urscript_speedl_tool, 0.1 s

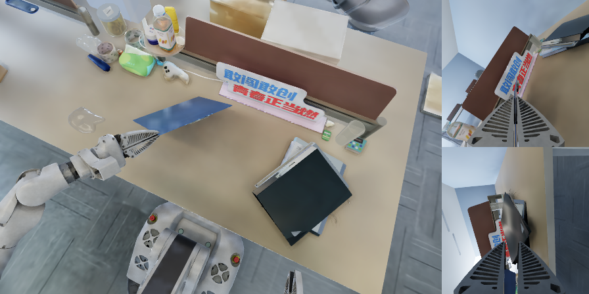R 232 837 -114, 27 25 93, -27 95 -18, 24. L -208 694 306, 76 31 57, 16 76 -63, 2. Base. Camera 949, 0 93 36, 100 0 0

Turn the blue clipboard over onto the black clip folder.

speedl(in_tool([0.000, 0.000, 0.000, 0.00, 0.00, 0.00]), a=5) # right
rq_move(201) # right
speedl(in_tool([0.133, -0.102, -0.021, -0.56, -0.01, -0.54]), a=5) # left
rq_move(255) # left
set_base([0.000, 0.000, 0.00])
